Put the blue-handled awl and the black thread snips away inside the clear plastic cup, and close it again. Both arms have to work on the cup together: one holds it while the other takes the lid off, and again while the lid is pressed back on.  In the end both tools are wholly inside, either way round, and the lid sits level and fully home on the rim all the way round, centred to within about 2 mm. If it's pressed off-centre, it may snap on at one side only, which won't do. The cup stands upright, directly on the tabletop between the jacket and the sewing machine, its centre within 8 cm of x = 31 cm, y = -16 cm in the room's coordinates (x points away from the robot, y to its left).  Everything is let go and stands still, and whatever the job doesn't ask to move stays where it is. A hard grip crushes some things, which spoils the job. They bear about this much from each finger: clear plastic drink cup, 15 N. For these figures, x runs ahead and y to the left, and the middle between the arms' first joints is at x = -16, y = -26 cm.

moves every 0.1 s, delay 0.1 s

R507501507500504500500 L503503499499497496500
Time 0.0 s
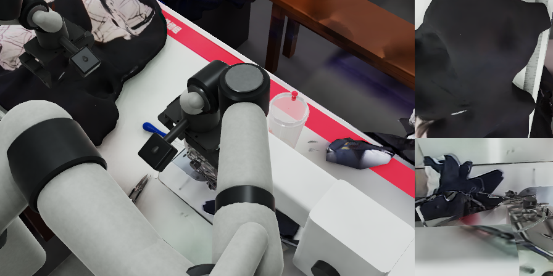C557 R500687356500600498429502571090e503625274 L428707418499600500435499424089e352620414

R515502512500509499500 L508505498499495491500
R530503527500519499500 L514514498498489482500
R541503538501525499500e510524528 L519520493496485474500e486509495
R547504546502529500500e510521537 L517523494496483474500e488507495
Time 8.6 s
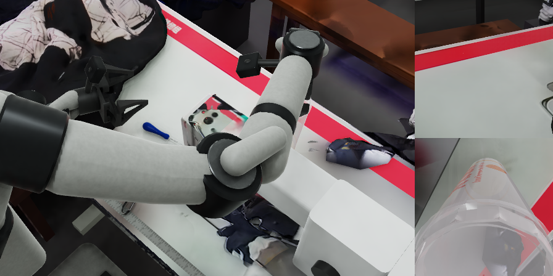C557 R542711399500600500520500598085e506637319 L463730427590516541541500409089e349679396

R499499501
hold
hold
hold
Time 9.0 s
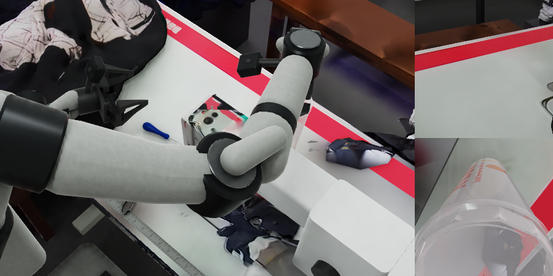C557 R543711399500600500520500598085e506637319 L463730427590516541541500409089e349679396

hold
R493500505
R488500509499499500500
R471501519499495501500
R458500528500493500500
R452500532500493500500
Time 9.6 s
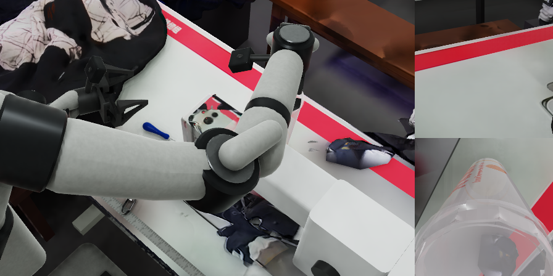C557 R536711404500600500519500598085e505637321 L463730427590516541541500409089e349679396

R452499532500493500500
R452499532499493500500
R449499534499492500500
R448500533500492500500
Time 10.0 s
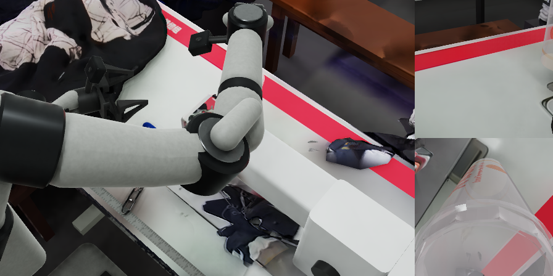C557 R514711419499600500509500600085e501639330 L463730427590516541541500409089e349679396

R450500531500493500500e486498527
R453500527499493500500e485496526
R456498527500494499500
R460500523500495499500
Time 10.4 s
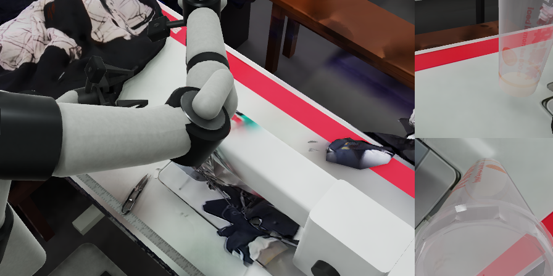C557 R497711429499600500500500600085e496640339 L463730427590516541541500409089e349679396

R461504520500495500500
R476511511499497500500
R489517504
R498519498e495501505
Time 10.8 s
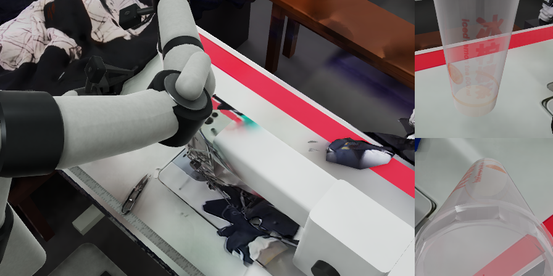C557 R484712437499600501494499600085e491641346 L463730427590516541541500409089e349679396

R501514497e497498503
R500505499
R499498503
R497498502
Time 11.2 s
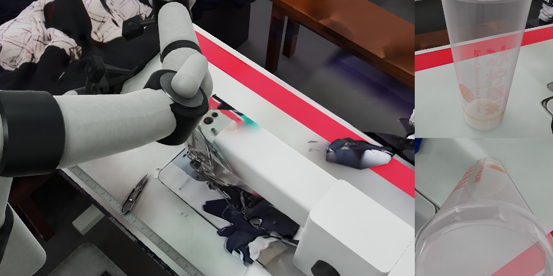C557 R485717435500600500495500600085e490641347 L463730427590516541541500409089e349680396

hold
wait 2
L504502502
L508504504
L517508508
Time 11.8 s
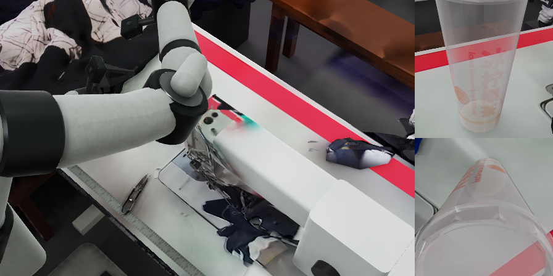C557 R484717436500600500495500600085e490641347 L465730426590516541541498409089e351682395

L523512514e517526482
L529508515e521528479
L529509510
L528511506
